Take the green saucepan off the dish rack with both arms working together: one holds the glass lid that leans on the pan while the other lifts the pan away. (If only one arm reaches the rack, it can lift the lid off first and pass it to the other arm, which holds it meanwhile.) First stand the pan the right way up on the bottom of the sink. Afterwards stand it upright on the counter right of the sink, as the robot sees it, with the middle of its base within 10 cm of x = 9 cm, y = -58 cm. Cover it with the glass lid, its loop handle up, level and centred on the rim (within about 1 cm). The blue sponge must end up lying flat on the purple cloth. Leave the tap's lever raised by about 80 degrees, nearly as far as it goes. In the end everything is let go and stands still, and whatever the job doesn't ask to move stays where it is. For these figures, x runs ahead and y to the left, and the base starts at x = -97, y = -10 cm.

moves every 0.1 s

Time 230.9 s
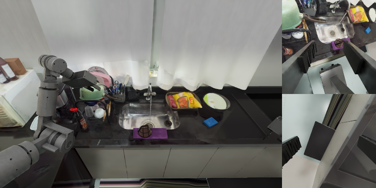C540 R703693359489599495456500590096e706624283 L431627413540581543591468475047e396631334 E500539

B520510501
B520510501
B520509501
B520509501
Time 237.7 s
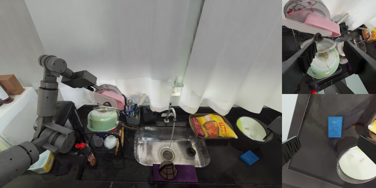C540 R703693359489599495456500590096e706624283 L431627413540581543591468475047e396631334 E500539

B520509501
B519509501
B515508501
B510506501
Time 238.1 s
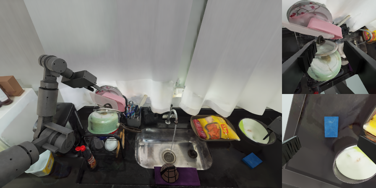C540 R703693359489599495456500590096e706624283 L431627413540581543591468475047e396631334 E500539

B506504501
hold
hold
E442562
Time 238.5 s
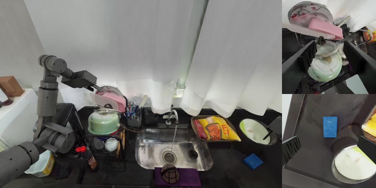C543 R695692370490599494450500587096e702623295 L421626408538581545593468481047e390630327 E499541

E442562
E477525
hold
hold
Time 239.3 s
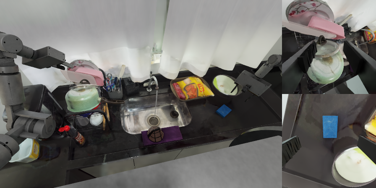C552 R674691395491599493439500579096e691622321 L397625394531581550594467494047e378628309 E489551

R499517500e503520502 L500518499e500520504
R500518500e504521502 L500519500e500522504
R500518500e503520501 L500518500e500520503
R501518500e501519501 L500518500e500519502
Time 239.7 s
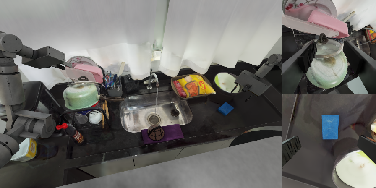C552 R674690395491599493439500579096e691622321 L397625394531581550594467494047e378628309 E489551

R500517500e502519501 L499517500e500519503
R500519500e503521501 L499518500e500520503
R500512500e502514501 L500512500e500514502
R499505499e503507501 L500505500e500507503
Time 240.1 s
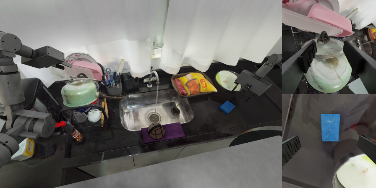C552 R674690395490599493439500579096e691621321 L397624394531581550594467494047e378627309 E489552

R501504501e502505501 L500504501e500506502
R500502500e500503501 L500503500e500503501
R500503500e501504501 L500503500e500504501
R500503500e501504501 L500503500e500504502
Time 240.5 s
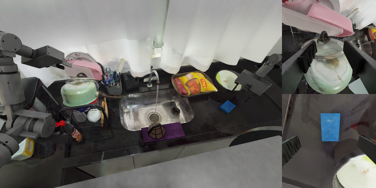C552 R674690395490599493439500579096e691622321 L397624394531581550594467494047e378628309 E489552

R500503500e502504501 L500503500e500505502
R499503500e502504501 L500503500e500505502
R500503500e503505501 L500503500e500505503
R500503500e503505501 L500503500e500506503
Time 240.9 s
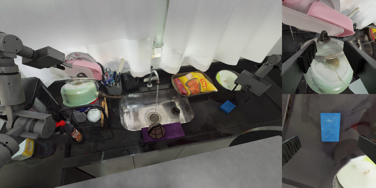C552 R674691395491599493439500579096e691623321 L397626394531581550594467494047e378628309 E489552

R500503500e503506501 L500503500e500506504
R500503500e504506501 L500503500e500506504
R499503500e505506501 L500503500e500507505
R501504500e502506501 L500504500e500506502
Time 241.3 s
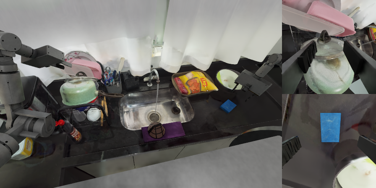C552 R674690395491599493439500579096e691621321 L397624394531581550594467494047e378627310 E489552

R500502500e501504501 L500503500e500504501
R500503500e501504501 L500503500e500504502
Re502503501 Le500503502
Re502502501 Le500503502
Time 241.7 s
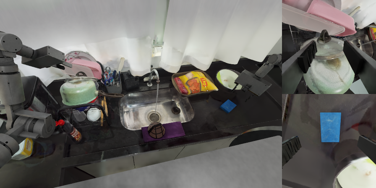C552 R674690395491599493439500579096e691622321 L397625394531581550594467494047e378628309 E489552

Re502502501 Le500502503
Re502502501 Le500502503
Re502502501 Le500502503
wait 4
R499508500
R498517500500501500500
R496532499
R495545499499502500500
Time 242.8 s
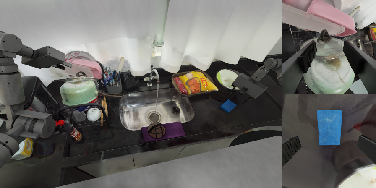C552 R673701396491599493440500580096e689625321 L397625394531581550594467494047e378628309 E489552

R496537499
R497523499
R498511499
R499503499
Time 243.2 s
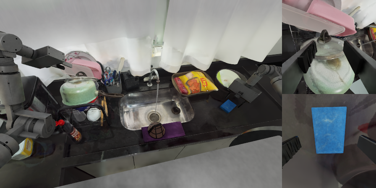C552 R672709395490599493440500580096e686629321 L397625394531581550594467494047e378628309 E489552

hold
hold
R500504500
R499507500
R498514499
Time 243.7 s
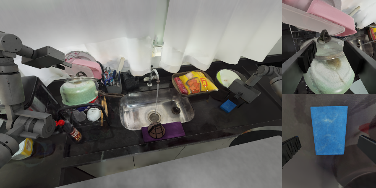C552 R672710395490599493440500580096e686630321 L397625394531581550594467494047e378628309 E489552

R498520498
R497522497
R497521498
R498516498
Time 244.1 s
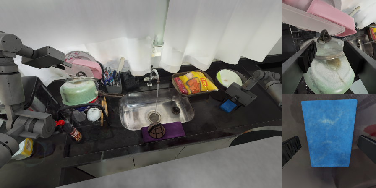C552 R671720395490599493440500580096e683633321 L397625394531581550594467494047e378628309 E489552

R499510499
R499505500
R499501500
hold
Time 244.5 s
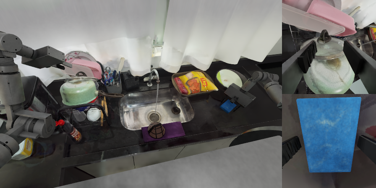C552 R671721394490599493440500580096e682634321 L397625394531581550594467494047e378628309 E489552

hold
hold
R500500500500500500464
R500500500500500500464
R500501500500500500487
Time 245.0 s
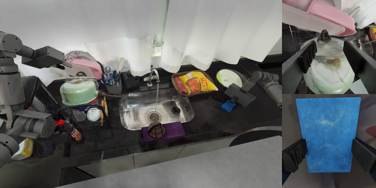C552 R671721394490599493440500580063e682634321 L397625394531581550594467494047e378628309 E489552

hold
hold
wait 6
R501491496
R501482492
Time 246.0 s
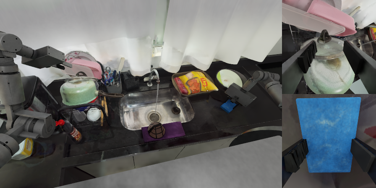C552 R671719393490599493440500580062e684632319 L397625394531581550594467494047e378628309 E489552

R499471486
R494463481500501499500
R479476480500503499500
R464490480500504500500
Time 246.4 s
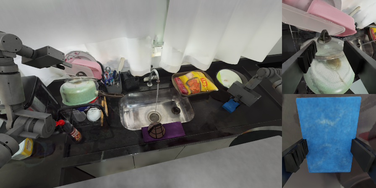C552 R664707386490599493443500582062e691628314 L397625394531581550594467494047e378628309 E489552

R454497480500505500500
R450500481500506500500
R449500481500505500500
R449500481500505500500
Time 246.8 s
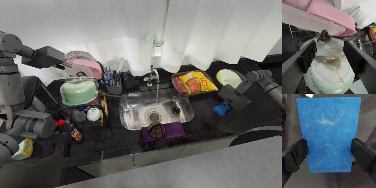C552 R643707377490599494451500587061e687633311 L397625394531581550594467494047e378628309 E489552

R448500482500505500500
R448500482500505500500
R448500482500506501500
R448500482500506501500
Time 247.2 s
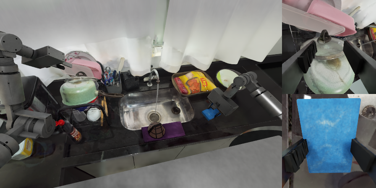C552 R621707369490599495459501591061e678642311 L397625394531581550594467494047e378628309 E489552

R448500482500505500500
R447500482500505500500
R447499482500505501500
R447499482500505501500
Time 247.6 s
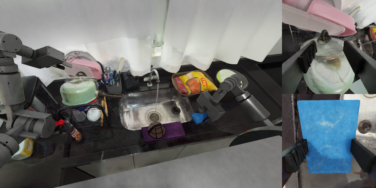C552 R600706361490599495467501594061e664652312 L397625394531581550594467494047e378628309 E489552

R447500482500506500500
R447499482501506500500
R447499482501505501500
R447499481500505501500
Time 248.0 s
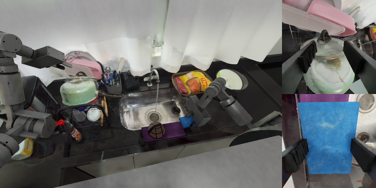C552 R578706352489599497475500597061e646660312 L397625394531581550594467494047e378628309 E489552

R448500481500505501500
R447500482500505501500
R462511486500504500500
R475522491
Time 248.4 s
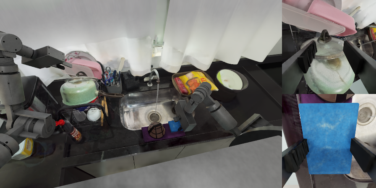C552 R561708346489599498482500598061e632665310 L397625394531581550594467494047e378628309 E489552

R490526495
R498527498
R501520498
R501512498
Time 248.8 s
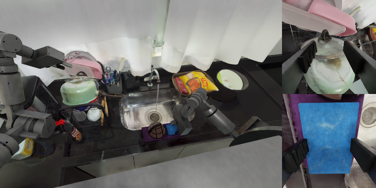C552 R558719345489599498482500598061e632666306 L397625394531581550594467494047e378628309 E489552

R500506500
hold
hold
hold
hold
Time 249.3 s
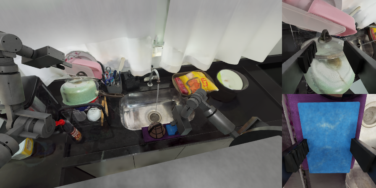C552 R558720345489599498482500598061e632666306 L397625394531581550594467494047e378628309 E489552

R500500500500501500527
R500500500500501500527
R500500500500500500507
hold
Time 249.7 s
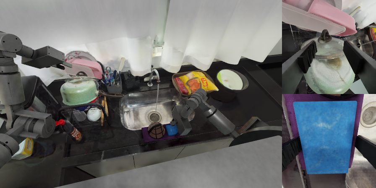C552 R558720345489599498482500598087e632666306 L397625394531581550594467494047e378628309 E489552

hold
hold
hold
hold
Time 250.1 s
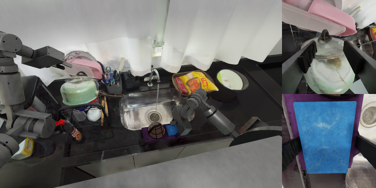C552 R558720345489599498482500598087e631666306 L397625394531581550594467494047e378628309 E489552

R501487501
R502475501
R500466508501503502500
R500460514502505504500
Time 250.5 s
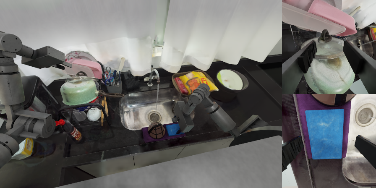C552 R558710346488599498484500599087e630666308 L397625394531581550594467494047e378628309 E489552

R497475529506512509460
R494493542510519514460
R496500542510520515460
R497500542509520514460
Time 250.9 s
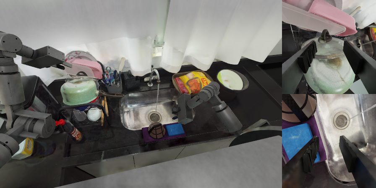C552 R556703362471594515509487599034e634666305 L397625394531581550594467494047e378628309 E489552

R496500542509521514466
R495500542510521515481
R496500541510521515500
R496500541509520514500
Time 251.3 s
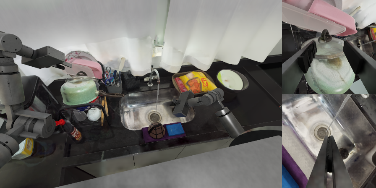C552 R553703381460582541544478587000e635667294 L397625394531581550594467494047e378628309 E489552

R495500541509520515500
R495500542509521515500
R495501542509521515500
R494500542510520515500e470503487
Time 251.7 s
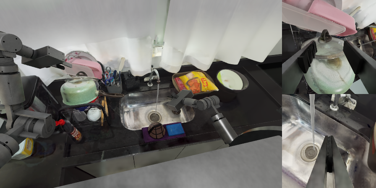C552 R551702401459565565573481565000e626669285 L397625394531581550594467494047e378628309 E489552

R493503541509518512500e466502495
R491505541508516509500
R488508541508513505500
R487511541507510501500
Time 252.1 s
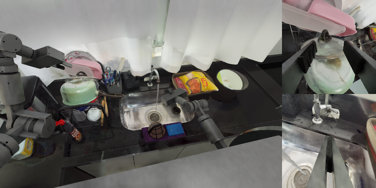C552 R547705421471548583590483541000e606669286 L397625394531581550594467494047e378628309 E489552

R486512542507508499500
R485512543507508498500
R485512541507508499500
R485511539506507499500
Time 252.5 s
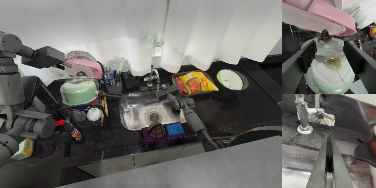C552 R542711439483539590593476528000e586663296 L397625394531581550594467494047e378628309 E489552

R489508528504505499500
R492505517502504500500
R496503508
R498500502
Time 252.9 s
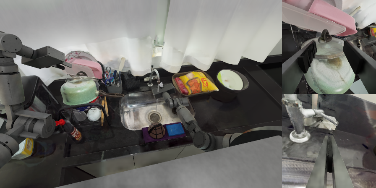C552 R539713446487537592594475523000e573656303 L397625394531581550594467494047e378628309 E489552

hold
hold
R499501505
R499503509
R498506517
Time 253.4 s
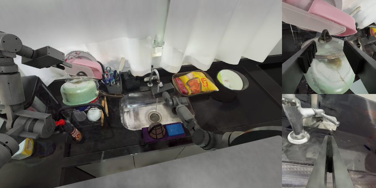C552 R538714448487537592594475523000e573654307 L397625394531581550594467494047e378628309 E489552

R497508524
R497505524
R497502521
R500494512501500501500
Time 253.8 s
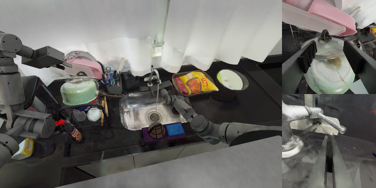C552 R537715457487536592594475523000e573649319 L397625394531581550594467494047e378628309 E489552

R503486503
R500485500501498502500
R497484501502496504500
R497485503503495504500
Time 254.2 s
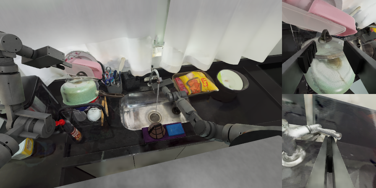C552 R536709458482534592595480526000e579654317 L397625394531581550594467494046e378628309 E489552

R495486504503494505500
R493488506503494506500
R492489507503493506500
R492492508502495505500
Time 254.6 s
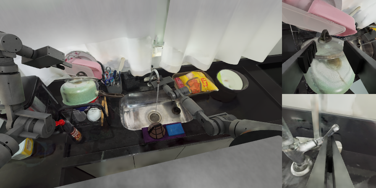C552 R533704460471528591594489534000e592657322 L397625394531581550594467494046e378628309 E489552

R493495508502496503500
R493496506501498503500
R494497506
R497498503
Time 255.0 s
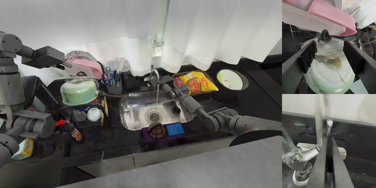C552 R530703462467526591593491536000e593656326 L397625394531581550594467494046e378628309 E489552

Re503500502
hold
hold
hold
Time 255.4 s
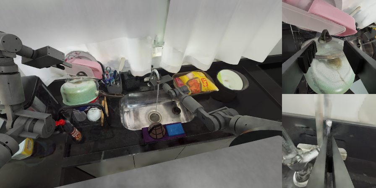C552 R530702462468526591593491536000e594656327 L397625394531581550594467494046e378628309 E489552

hold
hold
hold
R504500498
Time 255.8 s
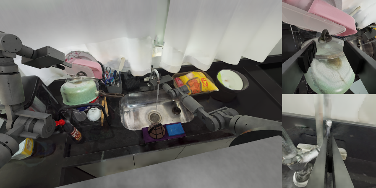C552 R530702462468526591593491536000e594656326 L397625394531581550594467494046e378628309 E489552

R507500495
R515499485502499498500
R522498476504500497500
R526497465509501493500
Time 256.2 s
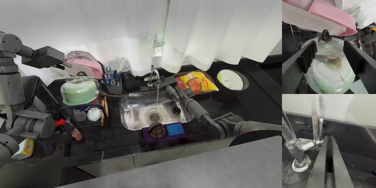C552 R538700455468522592592485535000e601662316 L397625394531581550594467494046e378628309 E489552

R527494456514501491500
R525492452515501490500
R522490452514500489500
R513482453514498488540
